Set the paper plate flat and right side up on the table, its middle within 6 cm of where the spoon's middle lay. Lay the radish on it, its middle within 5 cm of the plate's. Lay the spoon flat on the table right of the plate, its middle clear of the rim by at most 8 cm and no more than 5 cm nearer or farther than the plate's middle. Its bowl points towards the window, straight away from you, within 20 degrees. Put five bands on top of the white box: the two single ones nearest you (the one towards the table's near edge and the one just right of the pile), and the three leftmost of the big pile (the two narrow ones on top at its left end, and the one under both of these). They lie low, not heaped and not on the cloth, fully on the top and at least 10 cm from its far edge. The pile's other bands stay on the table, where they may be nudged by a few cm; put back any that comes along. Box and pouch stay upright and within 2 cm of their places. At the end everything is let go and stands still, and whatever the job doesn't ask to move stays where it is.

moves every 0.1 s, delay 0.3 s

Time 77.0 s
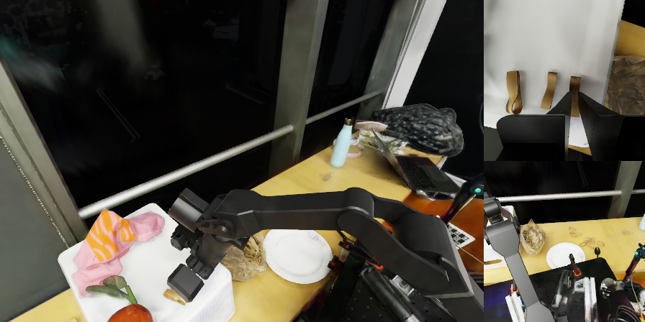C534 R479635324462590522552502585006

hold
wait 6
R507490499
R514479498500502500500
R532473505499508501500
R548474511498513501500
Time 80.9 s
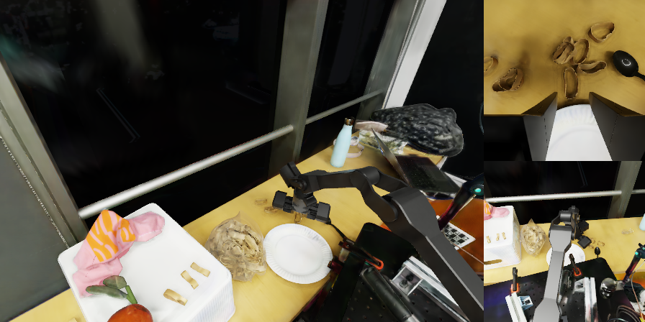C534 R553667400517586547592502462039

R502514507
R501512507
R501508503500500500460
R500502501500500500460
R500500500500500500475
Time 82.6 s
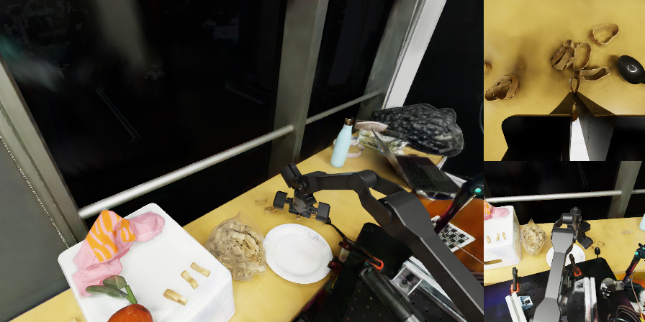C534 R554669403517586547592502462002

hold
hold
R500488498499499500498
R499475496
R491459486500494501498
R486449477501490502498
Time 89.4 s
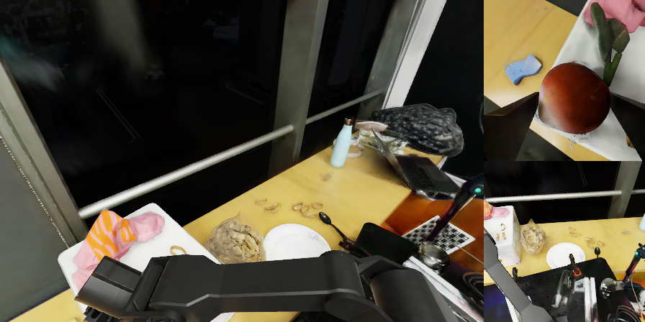C534 R452632291444581518532502595080

hold
hold
R502492500500500500507
R505484499
R512477499
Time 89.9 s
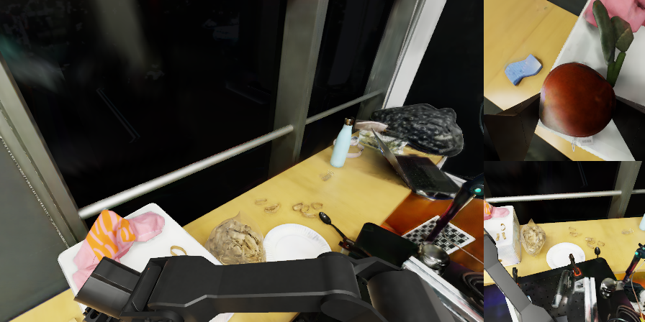C534 R451632291444581517532502595072

R518473499
R517478499
R513483500
R507492500
R503497500
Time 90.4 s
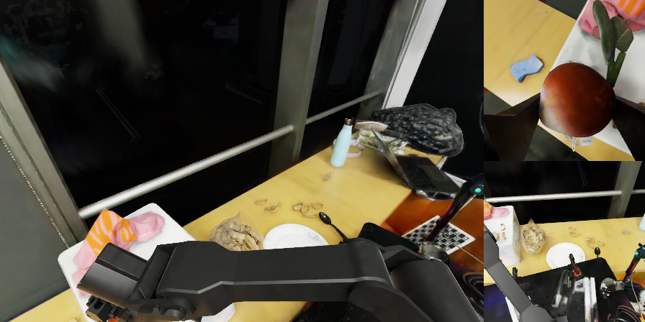C534 R456623291444581518532502595072

hold
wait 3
R511494504
R520487507
R536485520500503499500
R547485529500504499500
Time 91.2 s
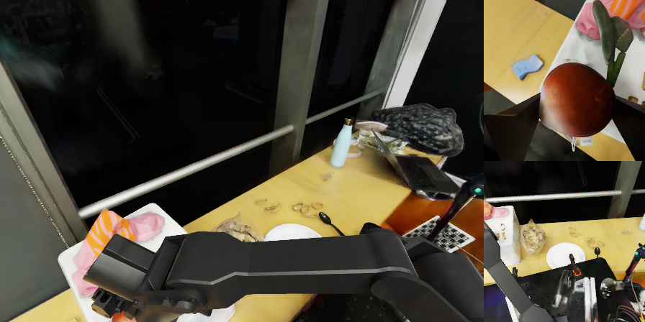C534 R459620291444581518532502595072

R554489537500506498500
R555493540499506498500
R555497542499507498500
R555499544499507498500
R554502544500507497500
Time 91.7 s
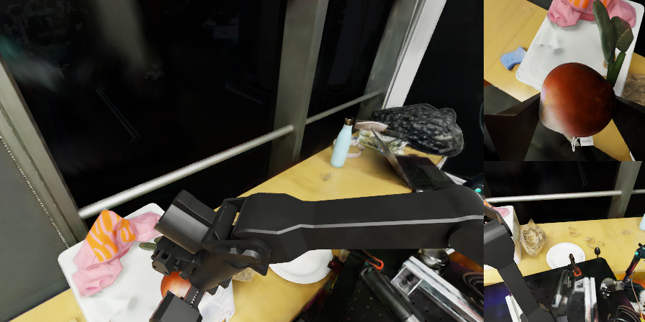C534 R480612303447582521538501593072

R553504545500507497500
R552508545499507497500
R552511546499508497500
R550516546498508497500
R549521546498508496500
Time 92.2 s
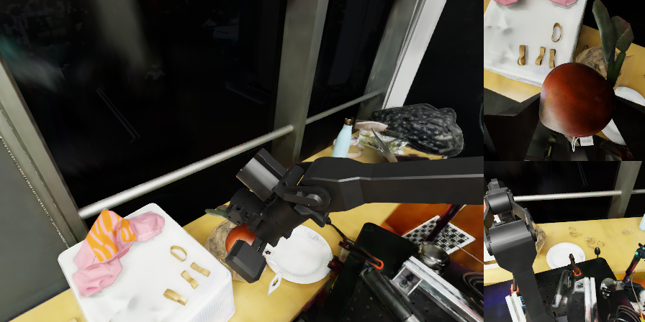C534 R507612325453585526549501587072

R545529544498508496500
R543536541498508496500
R539543538497507497500
R537547536497507497500
R532553532497507498500
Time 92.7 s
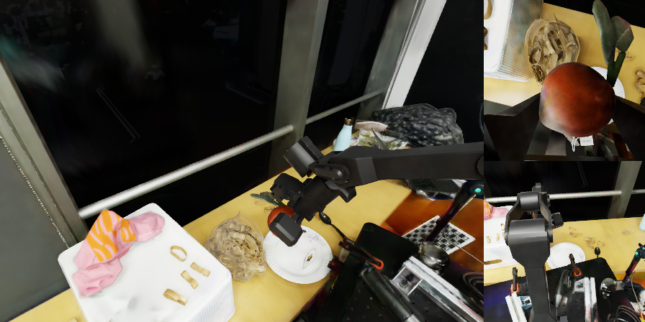C534 R531622347462588529561500579072

R529556528498507498500
R522559522498505498500
R518560518499504499500
R510551511499503499500
R504540505
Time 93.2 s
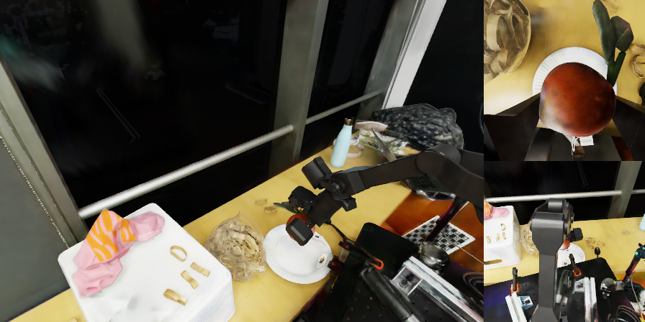C534 R548647363469591529570501571072

R500527502
R499519501
R499509501500501500514
R500503501500501500514
R500500501500500500508
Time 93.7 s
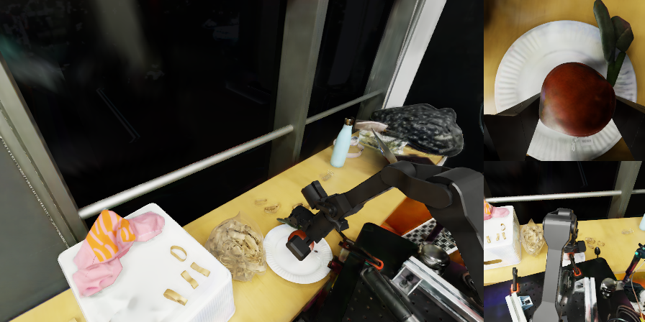C534 R551667366471591528572501569072

hold
hold
hold
hold
hold
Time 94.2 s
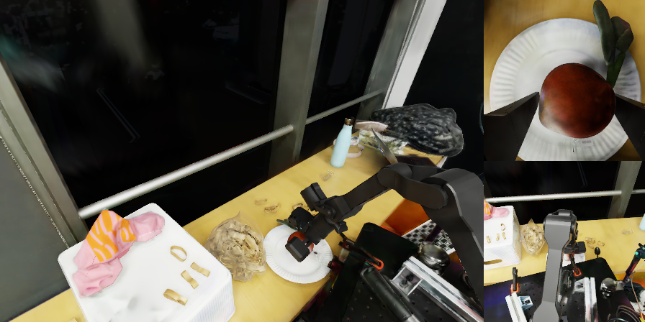C534 R551670366471591529573501569086

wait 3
R502488498
R504477497
R510463499496503498500
R514454502493504496500
R524461513489507493500
R533474522487509491500
R544488533489511492481
R550498536491510493481
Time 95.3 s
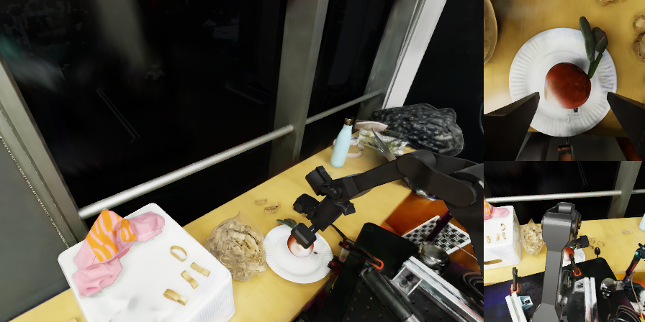C534 R554656366474594524574503567086

R553509537495509495468
R552515536498507496483
R541526528499506497472
R532533522500504498493
R516530512500502499493
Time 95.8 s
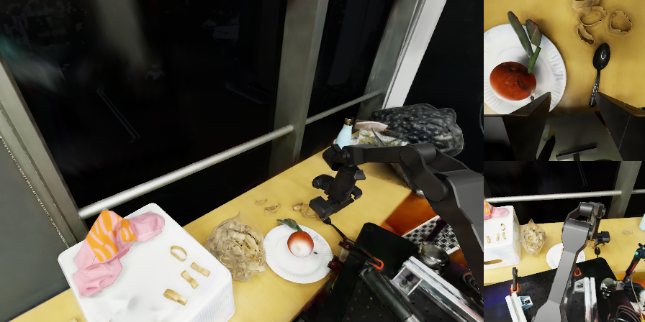C534 R577651384489599511586503552045

R507523504500501500507
R500511501
R500504500
hold
hold
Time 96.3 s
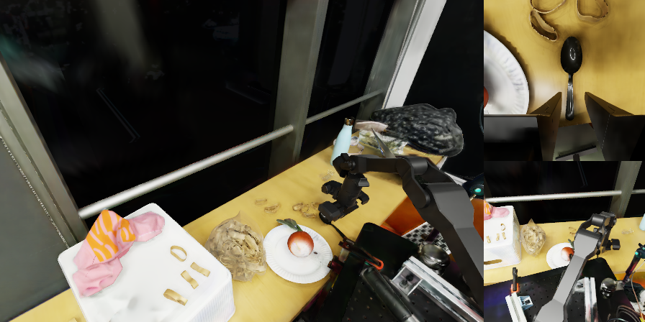C534 R588664391492599511588501547029

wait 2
R501509499
R501519499
R501522499
R501520499500501500500
R500517500
R500515500
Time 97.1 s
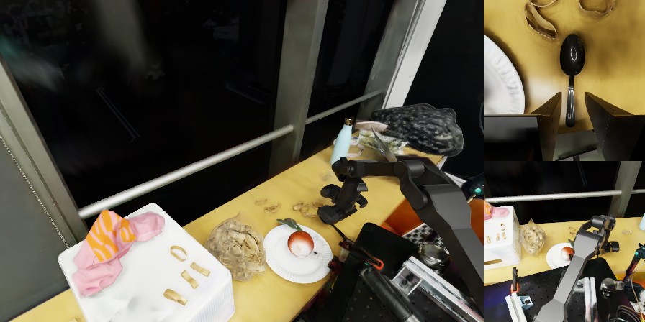C534 R588668391492599512588501547029

R500509500499500500477
R500503500500500500477
R501500500500500499491
hold
hold
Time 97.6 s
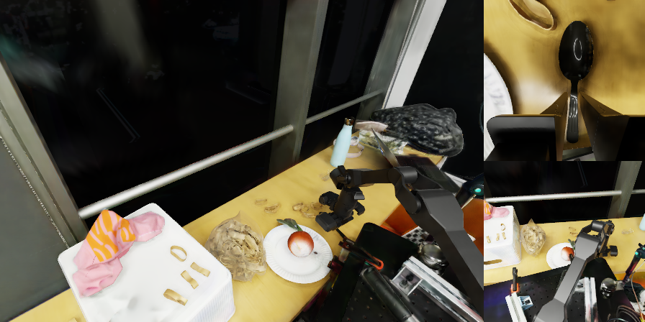C534 R588676390492599511588501547014

hold
R500493500500500500506
R498486499
R497483497
R496484496
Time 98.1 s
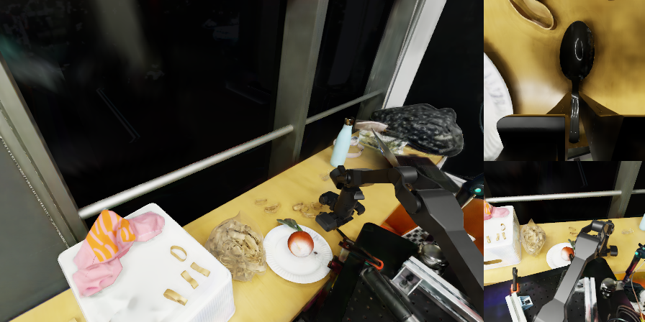C534 R588676390493599511588501547006

R498492496
R499497498
hold
hold
hold
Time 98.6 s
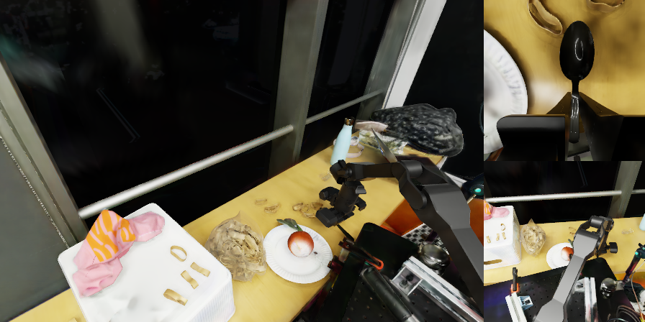C534 R587670389493599511588501547006

R494500496500494500500
R488501492500487500500
R485502491500483500500
R486504491500483500500
R491508494500490500500
R495511497500497500500
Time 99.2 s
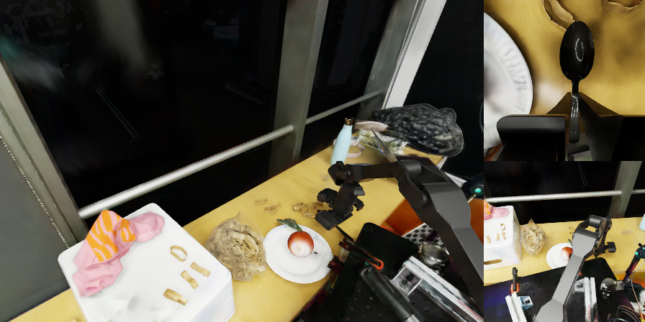C534 R584670387492599510583501556006

R498512499
R500513499
R499508500500499500520
R499503500500499500520
R499500501500500500512
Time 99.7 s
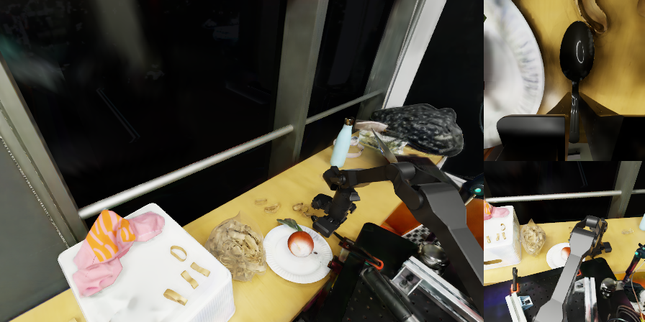C534 R582674385490599509575501566006

hold
hold
hold
hold
hold
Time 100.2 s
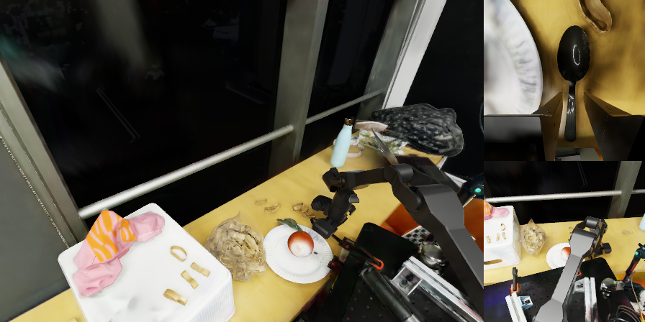C534 R582675385490599509575502566026

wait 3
R500488500501500500500
R500475501
R498464513508502504500
R496459525514504507500
R501471541522505515515
R506484551527504520514
R512501551526502522517
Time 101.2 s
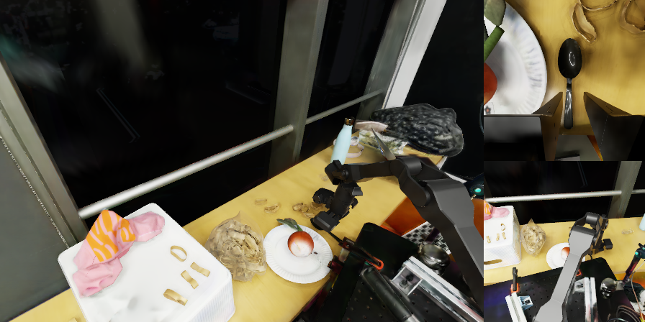C534 R581666388487598515576500565026

R515511546522501521509
R508516530513500514506
R500516519506499507500
R496507510503499502500
R499502503
